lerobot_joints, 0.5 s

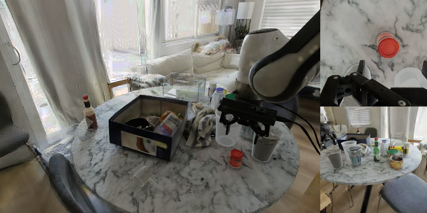R joints -14 -18 15 -166 2 150 74, 346 -12 118, 1 -6 -100, 97 26 0, 88. Camera 117 507 507, 70 -54 -46, -62 -78 -3
{"j1.pos": -14.0, "j2.pos": -17.9, "j3.pos": 15.4, "j4.pos": -166.2, "j5.pos": 1.7, "j6.pos": 150.2, "j7.pos": 73.8, "grip.pos": 100}

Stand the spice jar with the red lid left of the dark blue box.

{"j1.pos": -16.6, "j2.pos": -11.1, "j3.pos": 17.0, "j4.pos": -166.2, "j5.pos": -1.8, "j6.pos": 156.7, "j7.pos": 77.2, "grip.pos": 100}
